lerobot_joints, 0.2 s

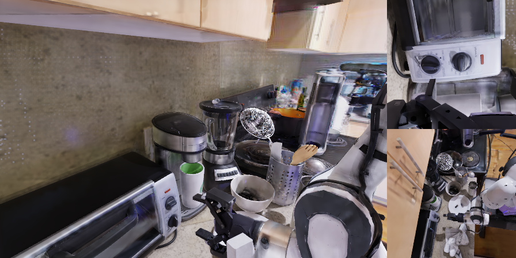R joints 17 6 16 -154 -146 118 -98, 519 214 160, 98 6 -21, 21 -11 97, 87. Camera 281 488 524, 63 -69 -36, -74 -68 1
{"j1.pos": 16.7, "j2.pos": 6.0, "j3.pos": 16.4, "j4.pos": -153.6, "j5.pos": -145.8, "j6.pos": 118.5, "j7.pos": -98.1, "grip.pos": 100}

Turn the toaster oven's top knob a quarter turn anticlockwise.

{"j1.pos": 16.6, "j2.pos": 4.8, "j3.pos": 16.6, "j4.pos": -154.7, "j5.pos": -145.4, "j6.pos": 118.3, "j7.pos": -97.8, "grip.pos": 100}
